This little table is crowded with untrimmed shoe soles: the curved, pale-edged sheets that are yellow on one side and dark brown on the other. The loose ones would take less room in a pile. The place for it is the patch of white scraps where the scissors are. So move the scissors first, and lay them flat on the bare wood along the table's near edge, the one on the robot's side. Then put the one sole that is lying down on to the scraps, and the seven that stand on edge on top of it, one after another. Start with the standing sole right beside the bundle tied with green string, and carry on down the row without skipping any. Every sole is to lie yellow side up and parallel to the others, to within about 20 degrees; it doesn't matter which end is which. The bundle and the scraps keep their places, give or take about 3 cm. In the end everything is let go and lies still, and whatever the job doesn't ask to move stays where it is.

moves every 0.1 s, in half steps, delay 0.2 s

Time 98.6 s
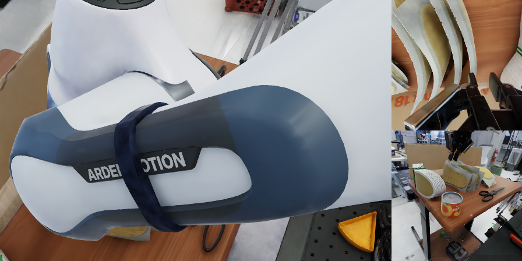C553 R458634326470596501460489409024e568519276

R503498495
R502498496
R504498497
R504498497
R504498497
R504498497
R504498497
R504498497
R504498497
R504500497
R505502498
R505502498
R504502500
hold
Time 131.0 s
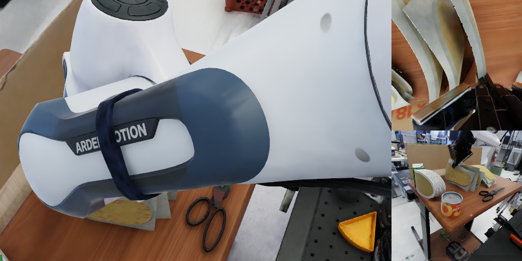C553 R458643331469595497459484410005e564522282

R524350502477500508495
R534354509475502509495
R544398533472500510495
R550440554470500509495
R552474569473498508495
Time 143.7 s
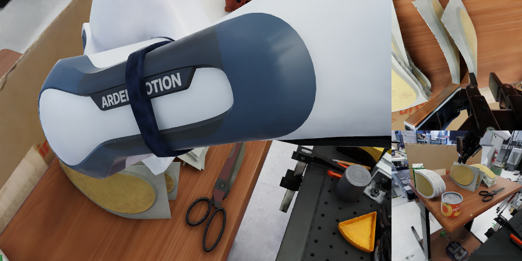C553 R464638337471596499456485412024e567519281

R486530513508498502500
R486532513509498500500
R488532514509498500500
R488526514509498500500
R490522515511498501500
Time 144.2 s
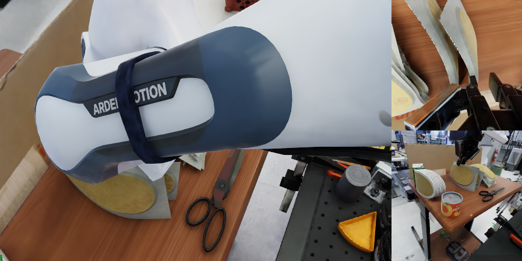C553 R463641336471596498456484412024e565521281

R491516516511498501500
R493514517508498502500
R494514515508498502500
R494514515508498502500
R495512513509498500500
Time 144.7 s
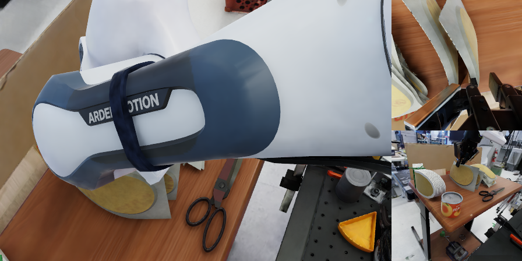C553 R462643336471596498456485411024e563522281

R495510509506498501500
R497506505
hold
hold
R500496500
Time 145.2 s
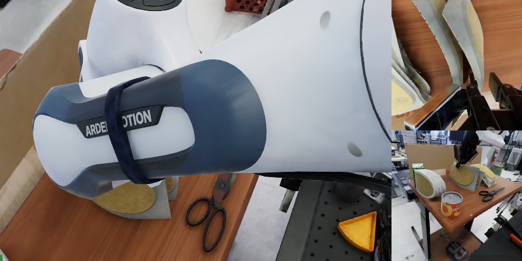C553 R462645338470595502457488410024e562523280

R501494498
R501496498
R501496498
R502496496
R504496497
R504496497
R504496497
R504496497
R504498497
R504498497
R505500498
R505502498
R504502500
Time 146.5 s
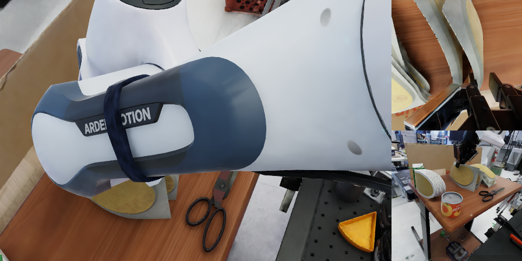C553 R461644338470595502457488410024e562523280

R504502500
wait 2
R501500498499500497476
R501500498501500498476
R501498498497500501480
R501498498495500502490
R502496501492500502495
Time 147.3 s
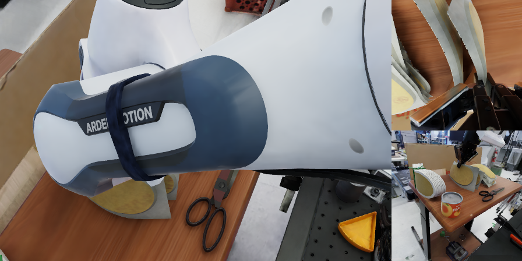C553 R462644338470595501457488411008e562523280

R501492498489500503495
R501452494486500504495
R503414490483500507495
R507374488482500508495
R515350485479500509495
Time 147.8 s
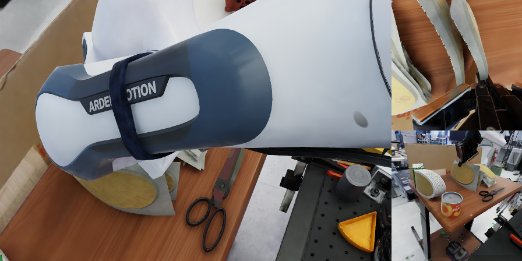C553 R462642339469595498457484411005e564521283

R530350500472500510495
R541360513468500510495
R549408540465498511495
R552450560466496509495
R550484572468494510495
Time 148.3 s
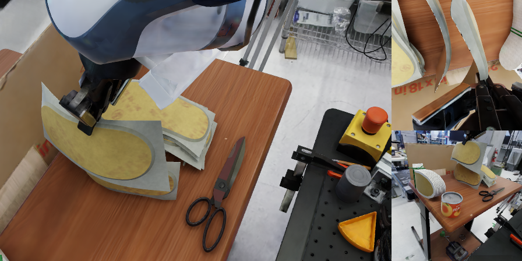C553 R463617341461591485460469414005e577510291

R531500553478496507495
R520506552480494507495
R512506554479494509495
R512506567476492510495
R505510562483496507495
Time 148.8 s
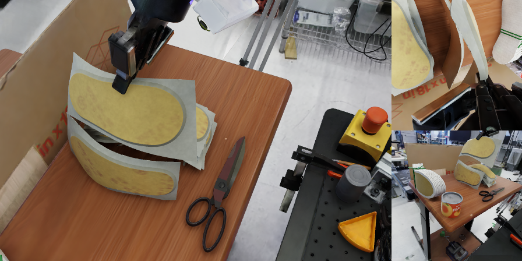C553 R474612354457584467465451420005e581507302

R505516571481496506495
R504520573479494505495
R508524582477492506495
R509544589471492507495
R507562588466494509495
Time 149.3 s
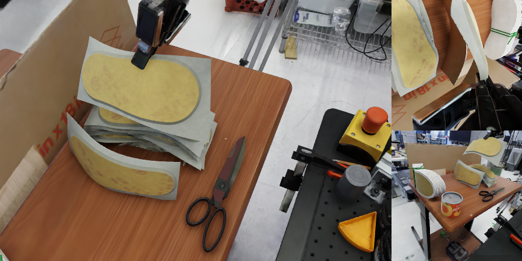C553 R480611365452574453473436428005e576511311

R498564567472494505495
R487586545470494505495
R476592523470494505495
R471594512471494503495
R476578510479496500495
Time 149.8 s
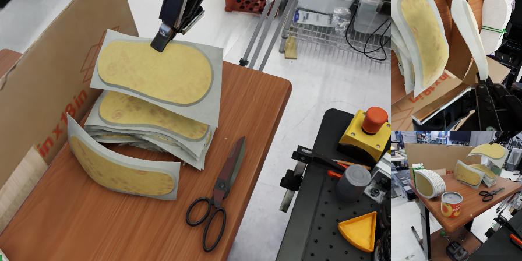C553 R484617377447558438481421442005e567521324

R478570511484496500495
R480558507487496500495
R481552506487498500495
R486550506488498498495
R487548507488498498495
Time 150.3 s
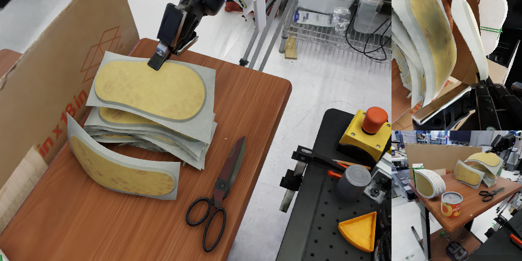C553 R482628378446548431485414452005e561532333

R488546505490498497495
R488540505492498498495
R489538503493498496495
R489538503496498495495
R491540504496498495495
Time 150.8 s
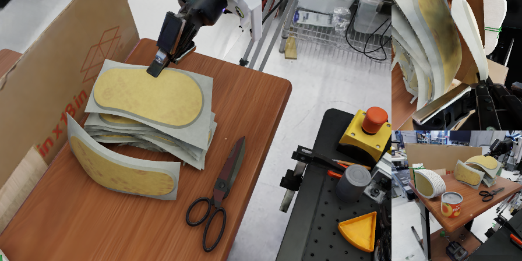C553 R481632378445544429486411456005e560536336

R491536504496498495495
R492534502496498495495
R494530503
R494526503
R492524502
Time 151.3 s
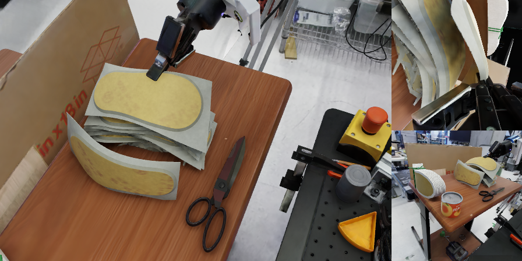C553 R481634378445544429486411456005e559538337

R492524502
R494524503
R495518502
R496510503
hold
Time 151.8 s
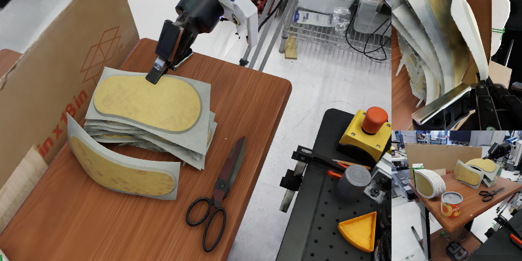C553 R481636378446543428486411457005e558540338

R498496504
R501494503
R502496501
hold
hold
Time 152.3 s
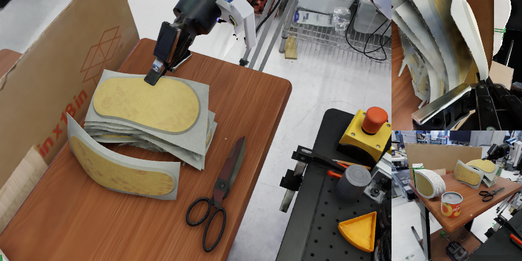C553 R480637379447543427485411458005e557542339

hold
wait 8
R504500497
R504502497
R502502496
hold
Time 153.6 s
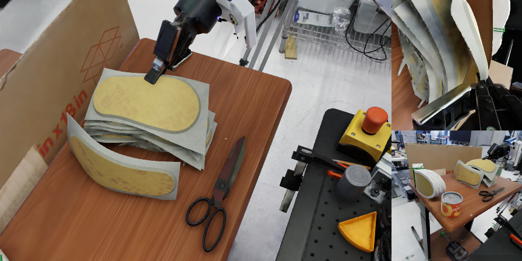C553 R480637379446543427485410458005e557542339

R500504500503500499519
R501502503503500499519
R504504509514498496518
R506504514527498492508
R508504518539498487500
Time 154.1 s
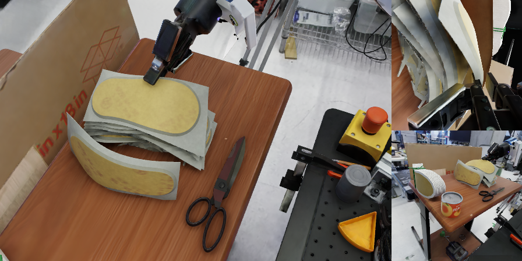C553 R480637379446544428484411457020e557540337

R510500519546498486500
R511498517549498485500
R513500518550498486500
R518496521550496486500
R521490525550496486500
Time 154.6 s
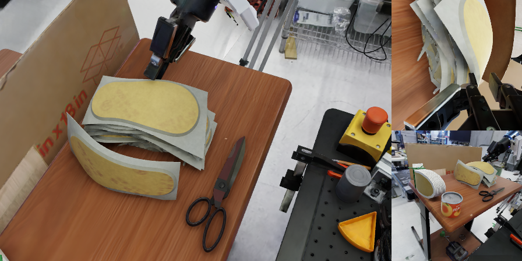C553 R480638383452565442476426437024e557534329

R513454509542496489500
R502420492534496491500
R490426459527500492500
R482446431524504493500
R479474412523506492500
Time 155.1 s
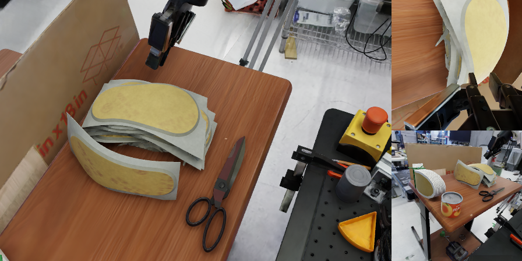C553 R481632385459584463471450418024e560525315

R481494404521506491500
R483504405524508490500
R484506407524508490500
R493502437517506493500
R492500439515506492500
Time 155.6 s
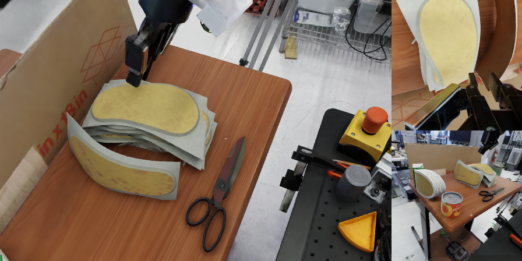C553 R475627369463590479466465413024e566517301

R488500442517506493500
R486498438520506493500
R486496450514506494500
R486504454514504496500
R490508468511504497500
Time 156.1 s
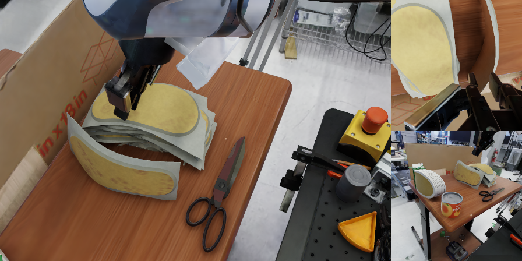C553 R472629355467594491462478410024e570514290

R492510477509504496500
R492510482509502496500
R490508493508502498500
R489510499508502498500
R490512502506502497500
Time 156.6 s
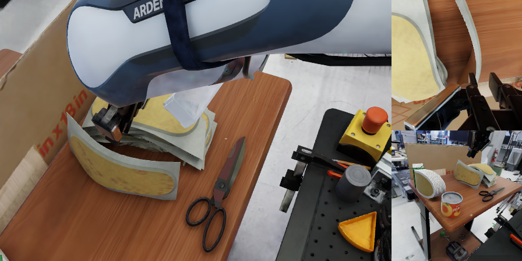C553 R470631346469595496460483410024e571514285

R490514502506502497500
R488516501506502497500
R488516498505500498500
R486518497505500498500
R487514500
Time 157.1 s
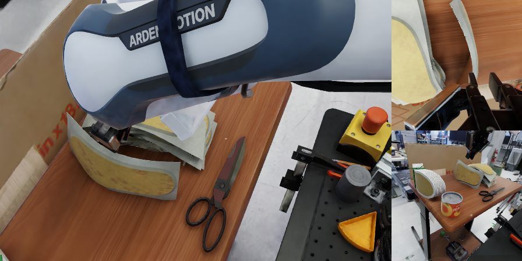C553 R470632344470595498459486410024e571515283

R486510504
R487506507
R487504507
R487504507
R487504507
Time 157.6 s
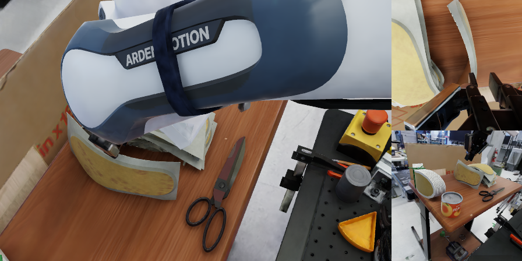C553 R470634343471596499460487409024e570516282

R487504507
R486502504
R487500502
R492500502
R495500502
hold
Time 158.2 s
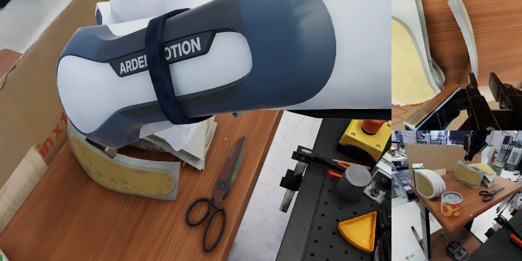C553 R469635344471596501459488409024e569517281

hold
hold
hold
R502498496
R502498496
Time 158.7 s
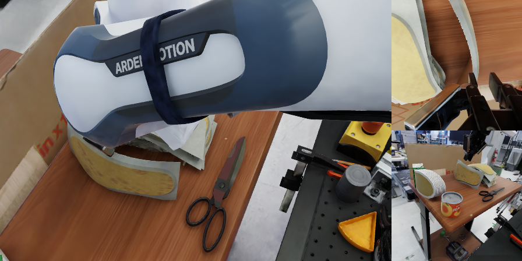C553 R468635344470596501459488410024e568518281

R502498496
R502498496
R502498496
R502498496
R502498496
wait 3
R497512501
R494526503
R495526504
R494532508
R492534511
R489536512
R490532515507500499500
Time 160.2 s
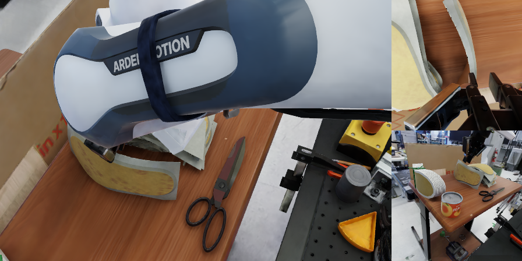C553 R468637343470595498459485410024e567518282

R490530515507500499500
R489530517507500499500
R489530517509500500500
R489532517509500500500
R489532517509500500500
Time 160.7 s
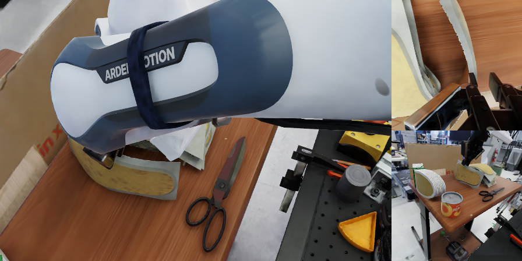C553 R467641342470595497459484410024e565520282

R491526518509500500500
R492520519509498500500
R495516518509498500500
R495514518509500500500
R496512516509500500500
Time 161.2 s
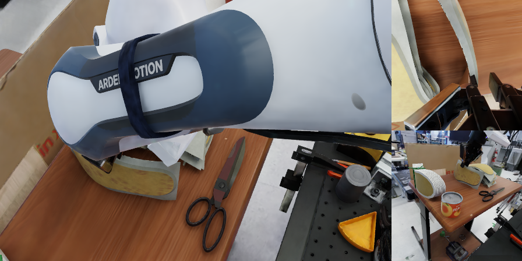C553 R466644342471596497459485410024e563522282

R496512516509500500500
R497512514507500499500
R497510510
R497506505
R498502504
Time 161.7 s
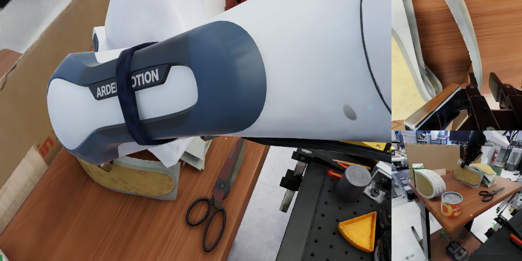C553 R466645344471596500459487410024e562523282

hold
R500496500
R501496498
R501496498
R502496496
R502496496
R502498496
R502498496
R502498496
R502498496
R502498496
R502498496
R502498496
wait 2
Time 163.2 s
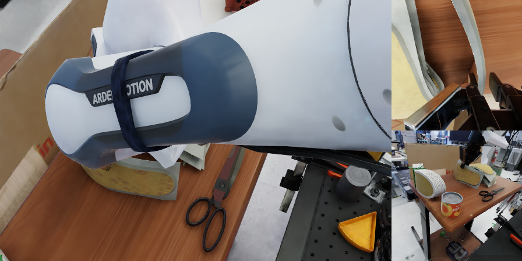C553 R465645345471596501459488410024e561524281

R504500497
R504502497
R505502498
R504502500500500500476
R504500500500500500476
R503498499497500501480
R500498500495500502490
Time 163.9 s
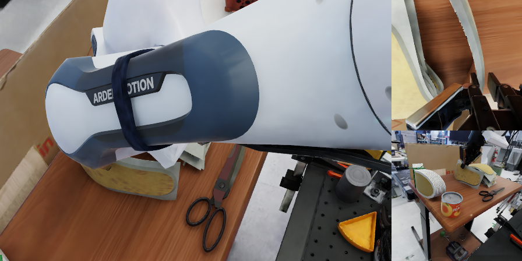C553 R465645344471596501459488410015e561524281

R500492500491500504495
R498488499491500504495
R504448497486498506495
R506410492482498508495
R514372494476498510495
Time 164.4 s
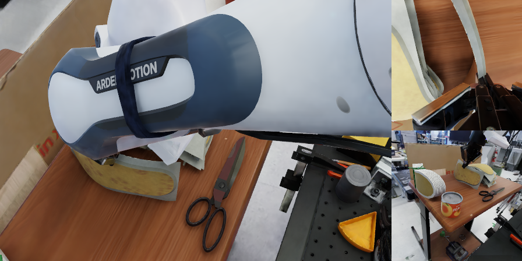C553 R466644345469595498459485410005e563522283

R524346497474498511495
R540374519467498512495
R550412538462498511495
R552452551466496509495
R552482569468494510495
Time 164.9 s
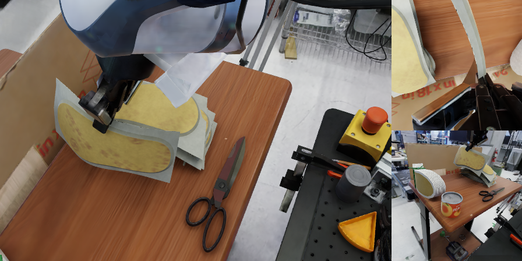C553 R467623346462591484462469413005e573512292

R543498573469494511495
R533508574469494511495
R525512579469492511495
R522516587469492511495
R518524589471492507495
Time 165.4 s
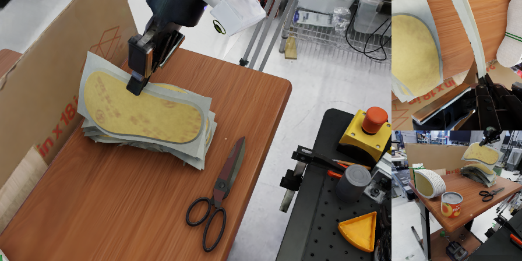C553 R478618359455581462468446422005e577510305

R514540589467492507495
R510552583462492507495
R501552562471494503495
R492568545470494502495
R482574525469494504495
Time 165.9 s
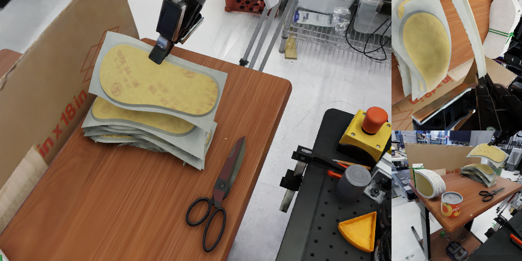C553 R485618373448565444478427436005e570517319

R479570514471494503495
R483572511475496500495
R485566510479496498495
R486556509481496497495
R487550507484496496495
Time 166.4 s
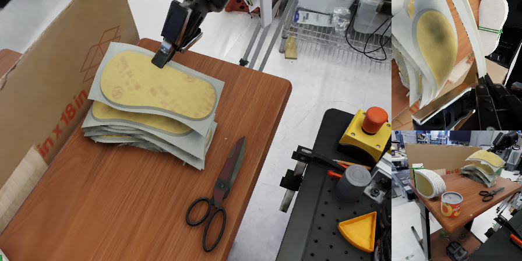C553 R484626377445550433485415449005e563528331

R490546506486496497495
R493546505491496495495
R495548504494496494495
R495548504495496493495
R496542503495496493495
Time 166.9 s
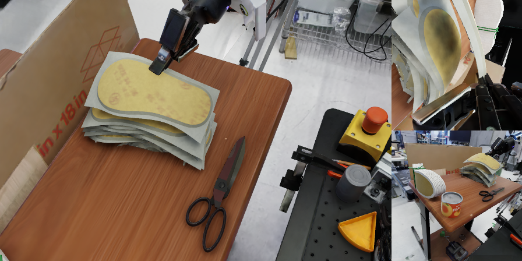C553 R483630377444543429487411456005e561534335

R498536504497496494495
R498532504497498494495
R498530504497498494495
R499530502497498494495
R499530502498498492495
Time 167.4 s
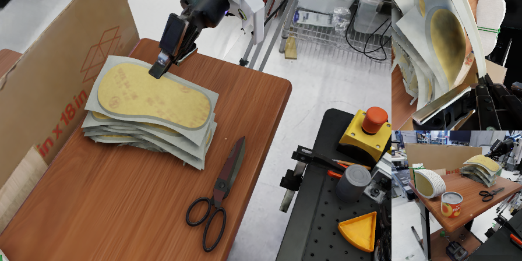C553 R482632378444543429488411456005e560536336

R499528502498498492495
R499520502497498494495
R498510504
R500500504
R500496504
